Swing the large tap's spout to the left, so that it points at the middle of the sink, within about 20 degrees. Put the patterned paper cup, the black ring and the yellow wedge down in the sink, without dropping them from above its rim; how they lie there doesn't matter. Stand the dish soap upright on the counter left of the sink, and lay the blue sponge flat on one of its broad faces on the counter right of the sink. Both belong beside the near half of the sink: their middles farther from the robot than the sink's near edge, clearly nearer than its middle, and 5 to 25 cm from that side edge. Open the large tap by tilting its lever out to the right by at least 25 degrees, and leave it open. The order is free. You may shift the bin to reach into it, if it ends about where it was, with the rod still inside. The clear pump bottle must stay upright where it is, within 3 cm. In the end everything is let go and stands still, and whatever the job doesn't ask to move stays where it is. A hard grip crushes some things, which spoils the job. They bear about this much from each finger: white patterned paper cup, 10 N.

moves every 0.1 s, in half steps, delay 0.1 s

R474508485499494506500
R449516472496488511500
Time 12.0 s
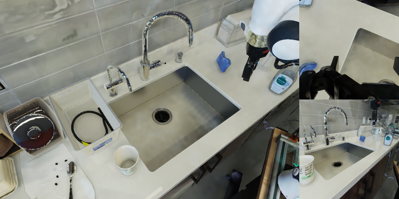C551 R598634384525596512446524419088e664550291

R426522459496482517500
R414526453494478520500
R412526451494478520500
R414526453494478520500
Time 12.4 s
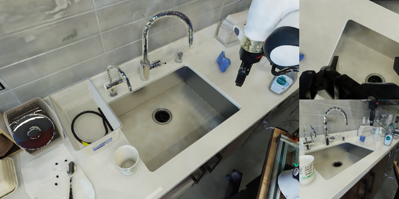C551 R588637378518598511451519415088e664550292

R414526453494476522500
R412526453492474522500
R414526453492474522500
R414526453493472524500
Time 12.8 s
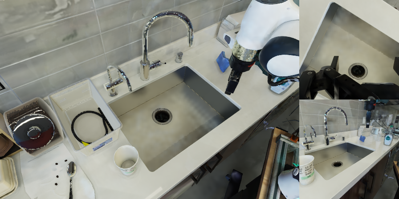C551 R575641371507599510459512410088e664550293

R412526453491472526500
R414526453491472526500
R416526453492470528500
R417526455492468528500
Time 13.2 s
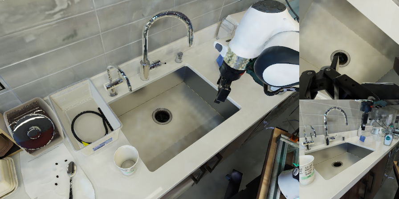C551 R563645364494600506470504405088e663549295

R417526455492468530500
R417526455493466532500
R417526455493466532500
R417526455493466532500
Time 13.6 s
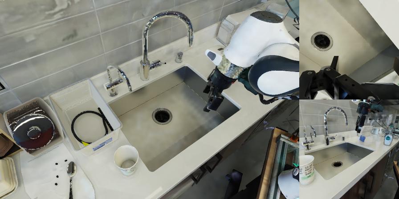C551 R550649356479598500485497401088e662549298

R417526455495466534500
R415526455495466534500
R415526455495466534500
R417526456497468531500
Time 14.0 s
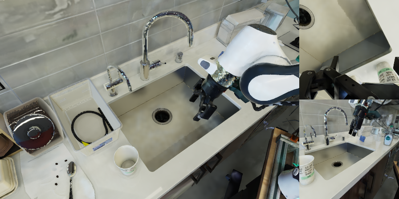C551 R538652348464593491503492400088e658549303

R415526459497468533500
R415526459499468533500
R414526459499468533500
R408522462501470533500
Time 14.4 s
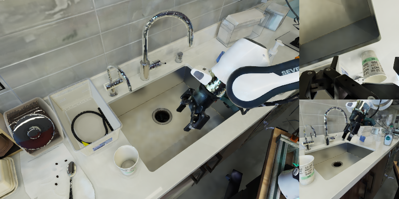C551 R527657340451585481520489403088e651549307

R405520465503470532500
R406520471502474530500
R425516483505480523500
R433514484502482520500
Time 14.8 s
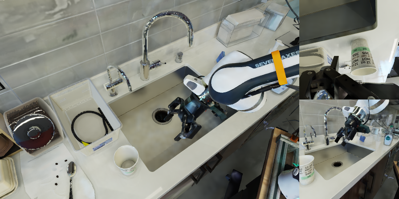C551 R516660332442576472534492406088e641549308

R439508484502482518500
R443504484499484516500
R448502487499486515500
R457500491501488512500
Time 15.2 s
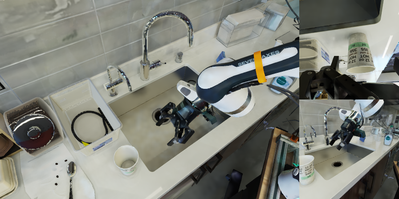C551 R509663329439572468541495409088e633550307

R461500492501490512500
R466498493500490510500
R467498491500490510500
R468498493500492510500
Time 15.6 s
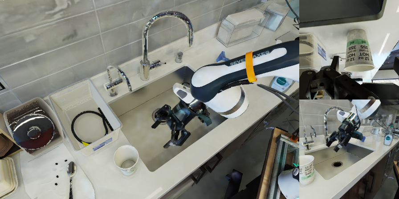C551 R506664327437570465545496411088e629551307

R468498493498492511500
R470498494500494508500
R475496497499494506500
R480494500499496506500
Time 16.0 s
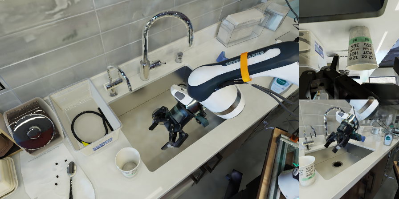C551 R504665326437568463548497412088e627552306

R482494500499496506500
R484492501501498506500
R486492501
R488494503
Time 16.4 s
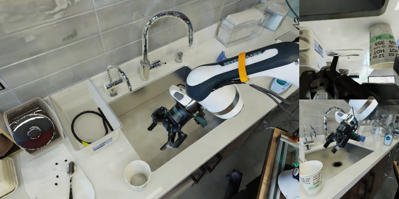C551 R502665326436567463548498412088e626552306

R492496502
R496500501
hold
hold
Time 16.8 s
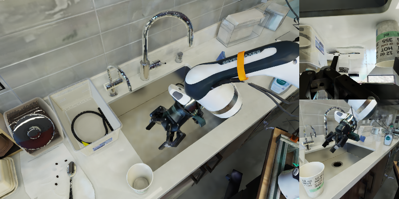C551 R501664326435567463549499413088e625552306

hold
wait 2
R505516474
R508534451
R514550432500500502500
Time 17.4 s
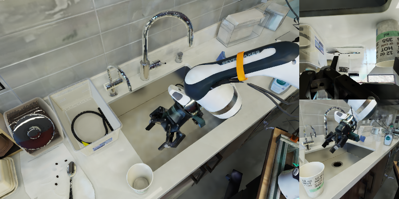C551 R501664324435566462549499413088e625553306

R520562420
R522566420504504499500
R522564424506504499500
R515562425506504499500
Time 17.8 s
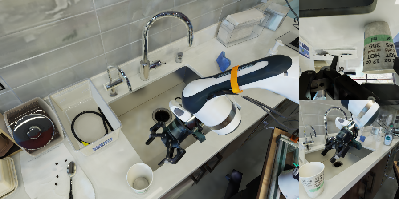C551 R501672312433563461549498413088e622554303

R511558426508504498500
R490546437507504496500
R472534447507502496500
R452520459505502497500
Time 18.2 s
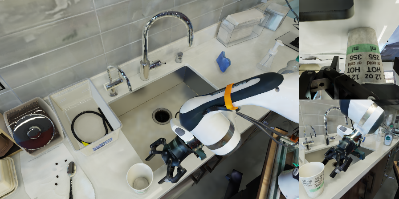C551 R500679300432563462548499412088e617555300

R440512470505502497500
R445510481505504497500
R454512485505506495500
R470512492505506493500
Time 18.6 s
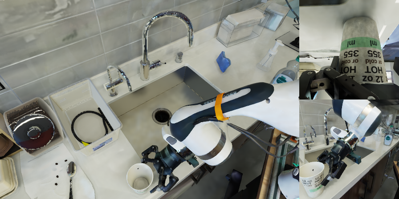C551 R493679294432562461550501413088e612558297

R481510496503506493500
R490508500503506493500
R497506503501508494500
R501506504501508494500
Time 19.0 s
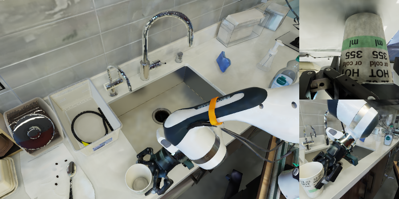C551 R489680293432563462550502413088e609559296

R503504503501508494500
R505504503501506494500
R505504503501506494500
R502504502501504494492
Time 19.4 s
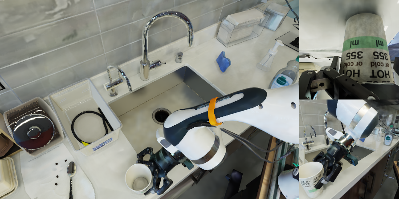C551 R489681293432563463549501413088e609559296

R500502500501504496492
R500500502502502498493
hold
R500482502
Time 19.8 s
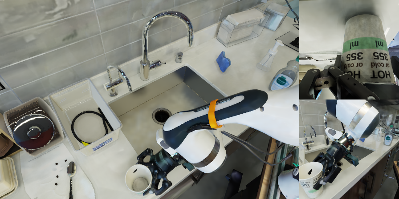C551 R489681293432565465547501412080e609559295

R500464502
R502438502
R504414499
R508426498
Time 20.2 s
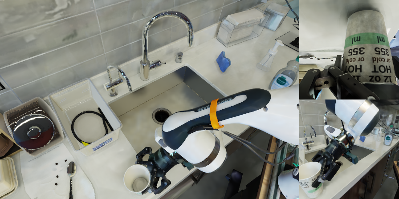C551 R488677293433565465546501411080e610559296

R512446497
R516474497
R520494498
R522502497
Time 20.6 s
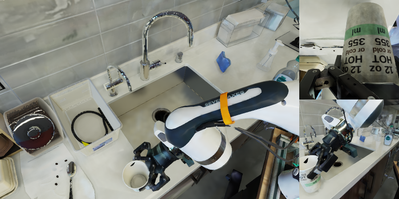C551 R486669294431564466546501411080e615556297

R522502497
R520498498
R514494497
R509492496
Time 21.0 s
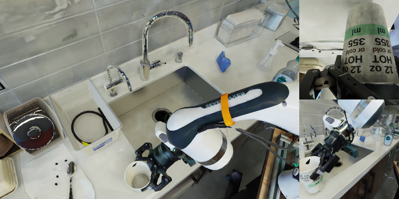C551 R488670294433565466546501411080e615556297

R503492497
R502496498
hold
hold
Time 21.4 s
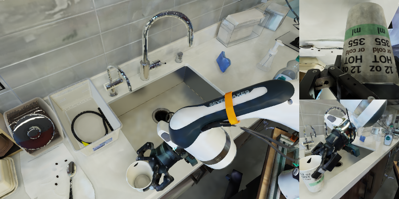C551 R489669293432565465547501412080e617555297

R498504498
R496502499
R496502501
R496502501
R496502501
R496502501
R496502501
R496502501
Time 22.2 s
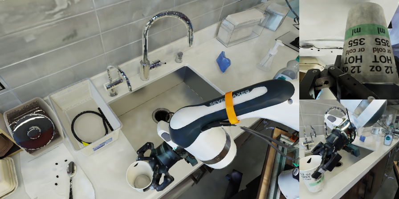C551 R489669293432565465547501412080e617555297

R496502501
R510496527
R522488553
R532482571
R542478583
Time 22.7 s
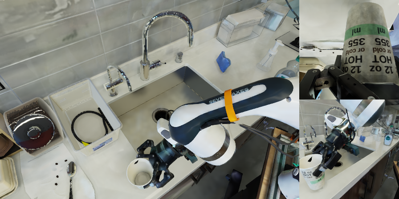C551 R490669299433566465547501412080e618555299

R551474585
R555472582
R556482578496496501500
R553494577496492501500
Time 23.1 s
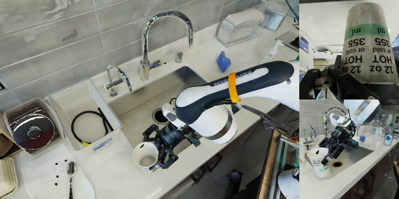C551 R495668311433566465547501412080e620554302

R551504575496490501500
R545522574498488502500
R538534572498486502500
R529546569501484504500
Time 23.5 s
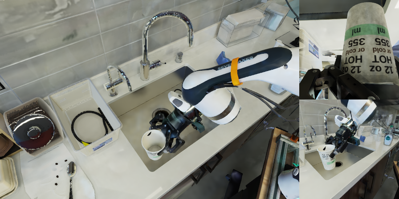C551 R502669323435565461551499414080e622554306

R520564565503486503500
R508574564505488503500
R497578560505490503500
R487584554505492505500
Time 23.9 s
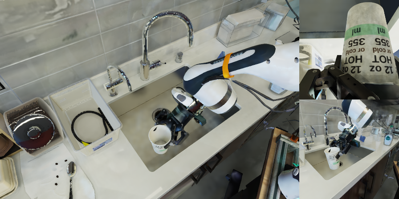C551 R508678332438565456555497417080e617556310

R480590551505494505500
R476590550506496507500
R474594542506498507500
R473596536506498507500
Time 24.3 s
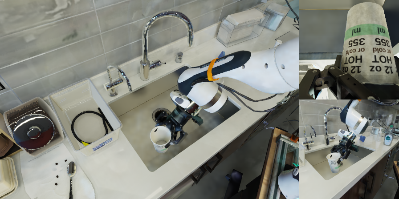C551 R509691338440566455557496418080e607562313

R474596530506498507500
R472592524506498507500
R474582520506498509500
R473570516506498509500
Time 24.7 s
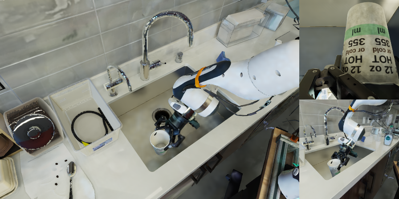C551 R509705341440566454558496419080e598570316

R475556516504498509500
R475542516504498509500
R475526516504500509500
R475520516506500509500
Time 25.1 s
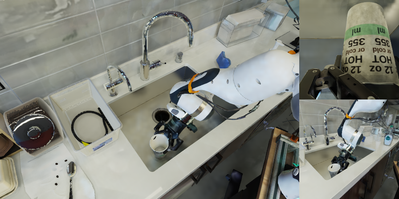C551 R509714341441566453559496419080e592576317

R476516513506500509500
R478516511506500509500
R480518510506500509500
R480516510506500509500
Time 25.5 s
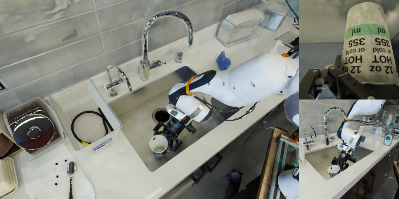C551 R508717342441566453559496419080e590578318

R480516512506500509500
R480514512504500509500
R480510512504502509500
R482508512506502507500
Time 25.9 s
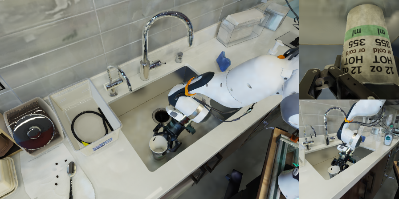C551 R508719342441566453559496420080e589579319

R482506510506500507509
R482502510506500507509
R482500510506500509507
R482500510506500507500
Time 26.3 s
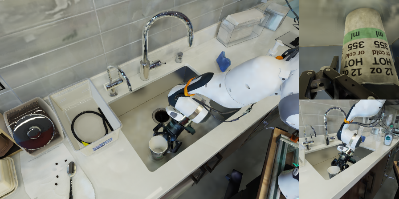C551 R508720342441566453559496419089e589580319

R486502509506500507500
R491502506
R495502505
hold
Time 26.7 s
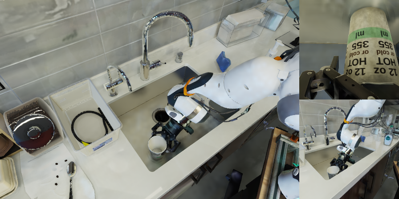C551 R506720343439565455559500420089e588581319

hold
hold
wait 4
R526502517
R548504535
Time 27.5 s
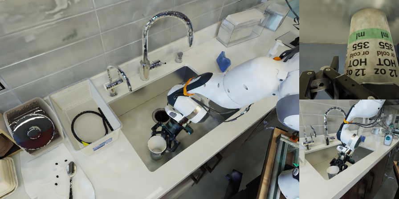C551 R506720344438564455559501419089e588581320

R572506550
R585492553498500498470
R590474546498498498470
R596442547496500499473
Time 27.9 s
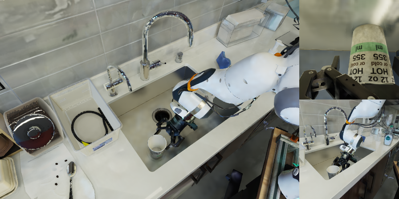C551 R513721352437565457557502418081e590581323

R600416546496502499483
R604392547493508497493
R606380547491512496500
R605372541488520492500
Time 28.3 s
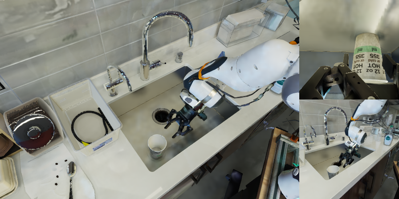C551 R525714364437567460555502417059e597575326

R600370538486526491500
R595368535483534489500
R591370534483540487500
R580380528485542487500
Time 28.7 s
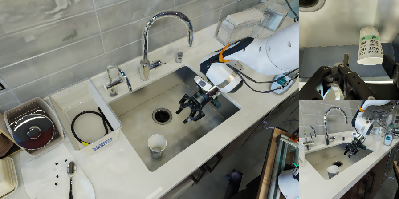C551 R538698375434567466544498410059e610564325

R569390518485542487500
R560398512484542485500
R555404509484544485500
R553408509484546485500
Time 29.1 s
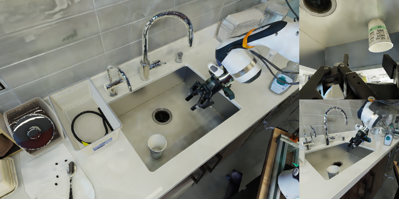C551 R546683383433570477524492403059e626555321

R553410507485548487500
R559412506485550487500
R560416503485552489500
R566418502486554491500
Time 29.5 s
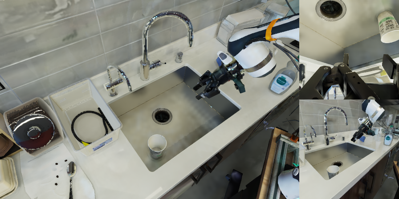C551 R553671389434575491499487401059e641551316

R568422502488556492500
R576428502489558494500
R578432502491558496500
R584438500493558495500
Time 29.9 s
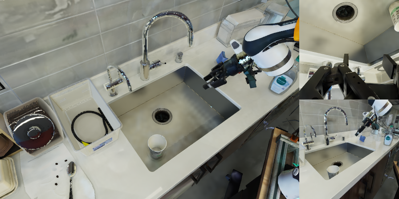C551 R561659395437578506471484406059e656549308

R586442500493558497500
R563462490494540499500
R541480483496524499500
R522498479496512499500
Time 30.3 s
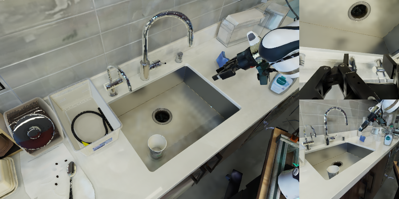C551 R571650398442579520449484416059e665549299

R512508481496508499500
R508510482496506499500
R507510484
R505506485
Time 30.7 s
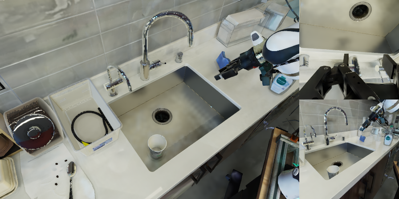C551 R573650397443579522446483418059e667550296

R501502487
R500498492
R497498497
hold
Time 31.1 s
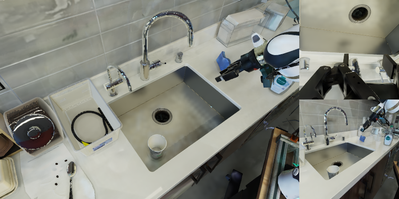C551 R574651395443579522444482419059e668550296

hold
hold
hold
hold
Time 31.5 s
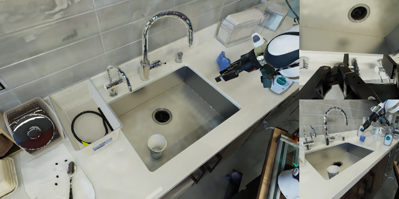C551 R573650395443579522445482419059e668550295

hold
hold
hold
R525486511500516498500
R549472518501532496500
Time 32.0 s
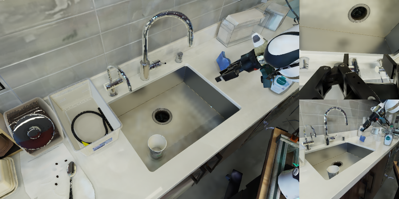C551 R573650395443579522444482419059e668550295

R573460523501546494500
R588454518501552496500
R595454512503554497500
R600456509503556497500
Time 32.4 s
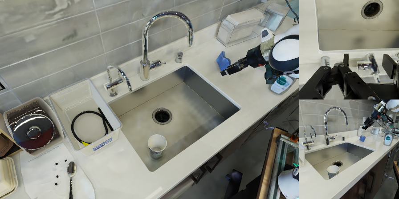C551 R582646400451580533428483433059e667551287

R602460507503556495500
R604464506503558495500
R606468506503558493500
R606470506503558493500
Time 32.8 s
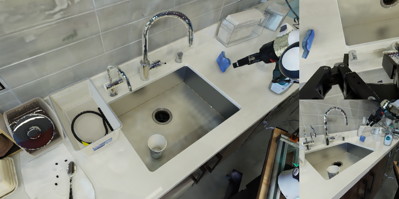C551 R595639403463580548412485456059e662554272

R607474504500558492500
R609476503498558492500
R609476501498558492500
R611478501498558492500
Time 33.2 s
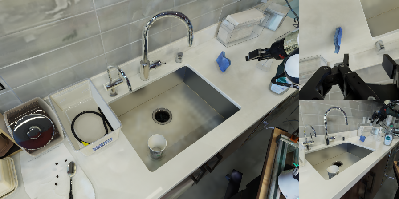C551 R609634406479579558402487483059e653558261

R611480501498558490500
R611482501496560491500
R610486499496560489500
R609484501496560489500e378540485
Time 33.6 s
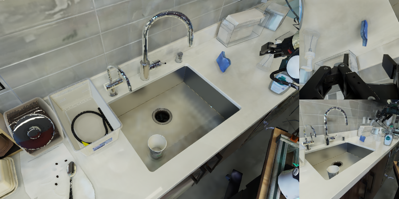C551 R623630408497578562401489510059e640563254

R608488499496560489500
R608490499494560489500
R607498495493560487500
R599502493491556488500
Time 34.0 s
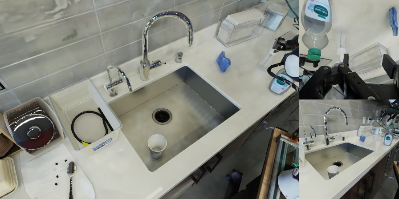C551 R639628409518578560408492538059e626567253

R578504491492544490500
R566504492492538491500
R555504490492534493500
R549504489492530493500
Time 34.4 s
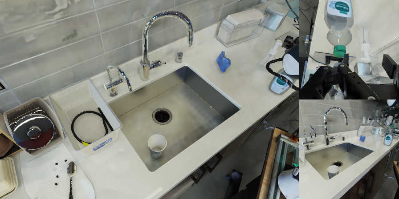C551 R650629409532577555417495556059e616570256

R543504491492528493500
R537502492492524493500
R531502491493520495500
R529502492491518496500
